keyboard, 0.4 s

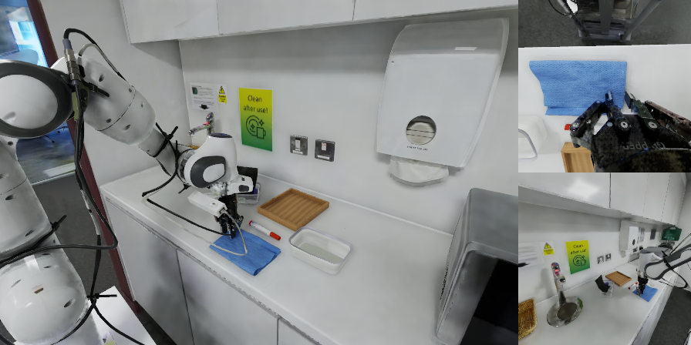R -116 544 718, 0 100 -1, -76 0 65, 34. Camera 569, -1 41 91, 100 2 0

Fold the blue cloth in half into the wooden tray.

-
